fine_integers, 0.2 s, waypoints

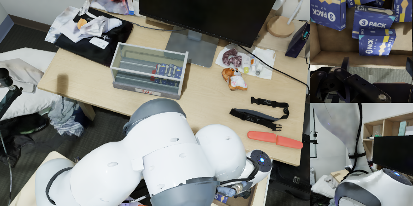R 282 -405 27, -14 4 -99, 1 -100 -4, 88. Camera 49 -212 1122, 39 17 -90, 40 -92 0
28200,-40489,2749,-30923,-257,2230,8760

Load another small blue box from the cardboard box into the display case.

27953,-40836,1705,-31088,-272,2253,8748
